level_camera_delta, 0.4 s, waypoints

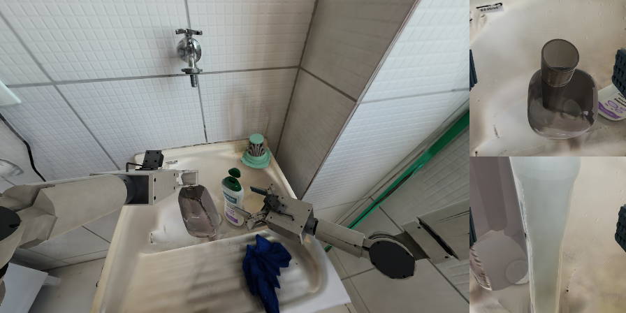R 27 415 248, -73 37 57, 60 -5 80, 75. L -143 299 242, 0 71 71, 100 0 0, 75. Base. Camera 445, 0 70 71, 100 0 0

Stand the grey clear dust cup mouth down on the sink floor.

R510481492500500500501 L500500500500500500501
